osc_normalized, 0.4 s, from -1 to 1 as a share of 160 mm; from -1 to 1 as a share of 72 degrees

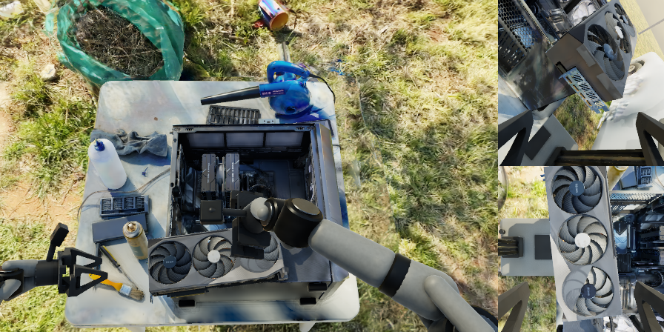R 369 -26 480, -1 43 -90, 100 3 0, 89. L 334 292 325, 19 -90 -39, -56 -43 71, 89. Camera 68 -47 1350, 47 -1 -88, 1 -100 1

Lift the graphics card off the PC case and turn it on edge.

[0.000, 0.000, 0.000, 0.000, 0.000, 0.000, -1.00, -0.251, -0.216, -0.258, -0.285, 0.307, 0.098, -0.99]
